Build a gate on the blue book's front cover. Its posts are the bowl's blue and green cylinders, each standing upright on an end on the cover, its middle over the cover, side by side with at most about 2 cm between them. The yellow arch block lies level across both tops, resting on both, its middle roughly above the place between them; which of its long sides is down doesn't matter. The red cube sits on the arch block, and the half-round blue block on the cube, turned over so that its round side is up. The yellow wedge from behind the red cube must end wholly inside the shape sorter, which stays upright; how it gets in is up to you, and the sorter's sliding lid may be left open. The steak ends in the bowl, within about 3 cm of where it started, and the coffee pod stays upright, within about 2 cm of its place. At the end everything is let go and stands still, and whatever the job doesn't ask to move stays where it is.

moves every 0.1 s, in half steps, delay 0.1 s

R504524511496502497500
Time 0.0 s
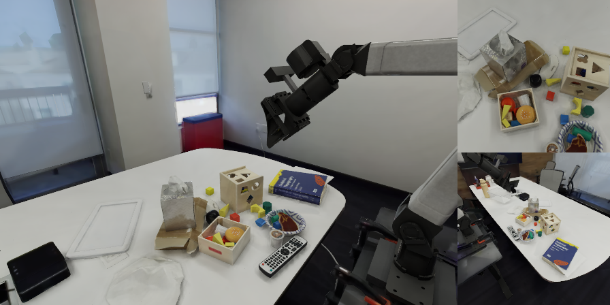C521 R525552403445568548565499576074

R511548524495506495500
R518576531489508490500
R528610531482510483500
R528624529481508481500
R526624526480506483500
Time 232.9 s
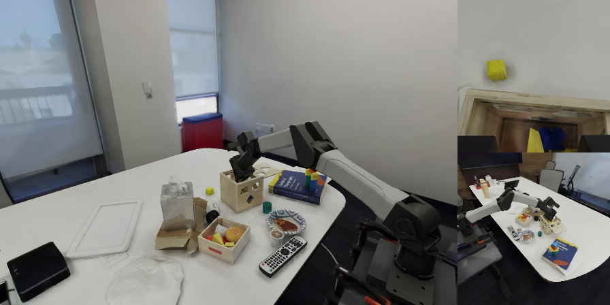C521 R502627489459574553579500561019

R500500500498500500512
hold
R502458500504502501500
R506418499506502503500
R514376488506502503500
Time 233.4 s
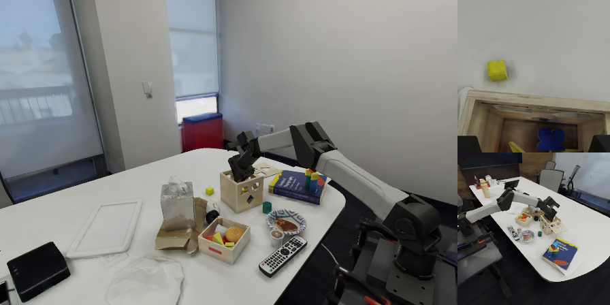C521 R503627488459575553579500561031

R516326486509502505500
R507334497513500508500
R514340490513500508500
R529366468506500503500
R549404443
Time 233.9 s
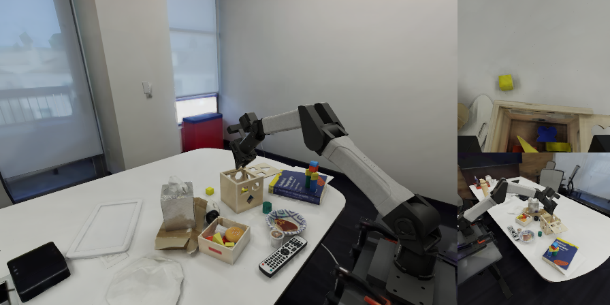C521 R504606485458572555579500561031

R551424441498500498500
R543438456
R536458465
R531476468
R531486466502500498500
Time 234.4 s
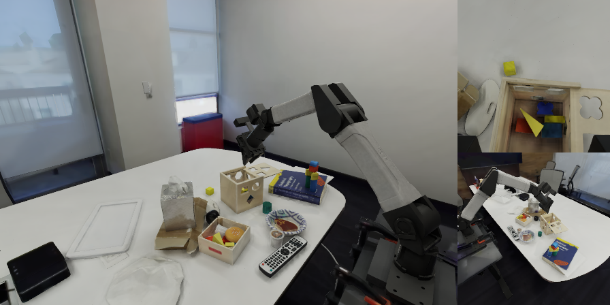C521 R512599476459574553579500561031

R529484470
R523474479
R520468487506500501500
R518466491508500501500
R518470491508500501500
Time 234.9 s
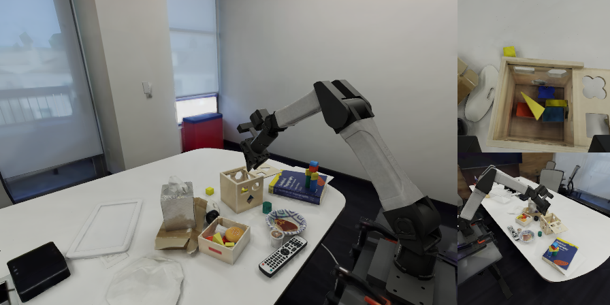C521 R515603471460576551580501561031

R518472489506498501500
R518474489
R516472490506498501500
R513466494508498501500
R510462498508498501500
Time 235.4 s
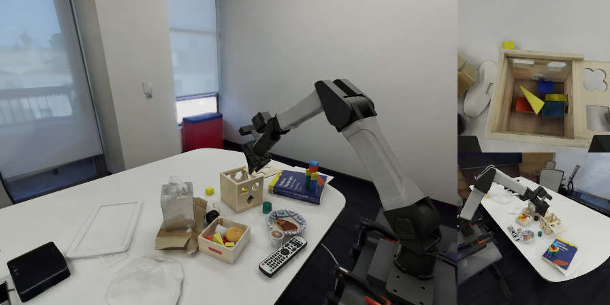C521 R517605469460577551580501561031

R508460499508498501500
R508458499508498501500
R508458499508498501500
R508460499508498501500
R506464501506500503500
R504478501
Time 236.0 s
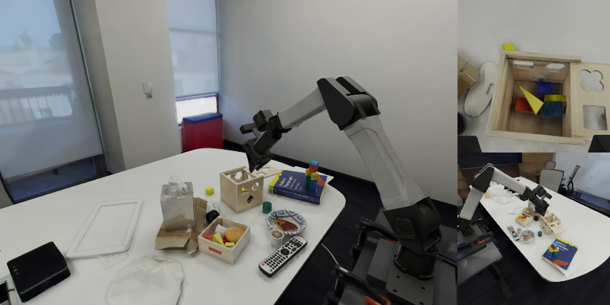C521 R517602469460575552579500561031

R504496499
R503508496
R501510496
R500506498
R500506498
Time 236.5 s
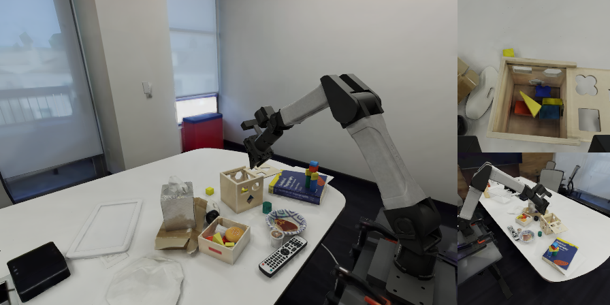C521 R518600469459574553579500561031

R500506498
R500504498
R500504500
R500504500
hold
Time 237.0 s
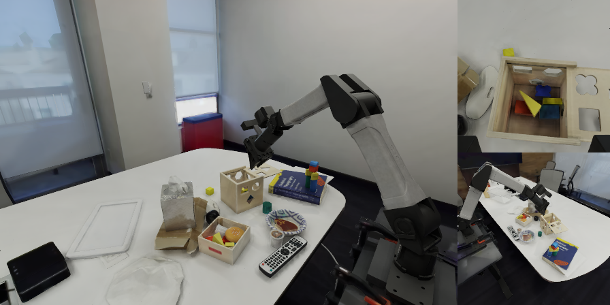C521 R518600469459574553579500561031

hold
hold
hold
hold
hold
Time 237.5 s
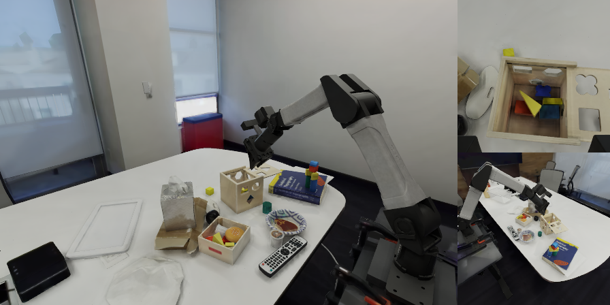C521 R518600469459574553579500561031

hold
hold
hold
hold
hold
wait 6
done
